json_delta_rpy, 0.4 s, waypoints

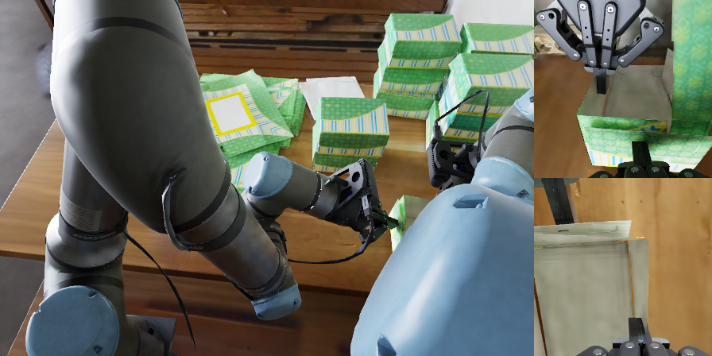R 323 -287 91, 9 17 -98, 99 -6 8, 2. L 274 -188 99, 7 -81 -58, -100 -9 0, 0. Camera -104 4 768, 58 8 -81, 9 -100 -3

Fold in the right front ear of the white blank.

{"right": {"position": {"x": -0.1, "y": 1.5, "z": -3.8}, "rotation": {"roll": -1.9, "pitch": 0.1, "yaw": -1.3}, "grip": 0.00}, "left": {"position": {"x": 0.5, "y": 4.7, "z": -0.1}}}
